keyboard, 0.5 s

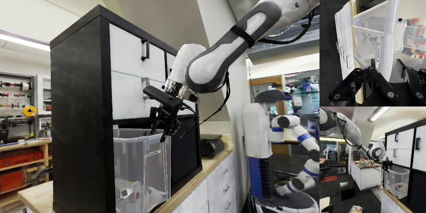R -12 83 600, -40 87 29, -69 -49 53, 48. Camera 408, 0 -5 100, 100 5 0

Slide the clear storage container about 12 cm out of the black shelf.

> x14
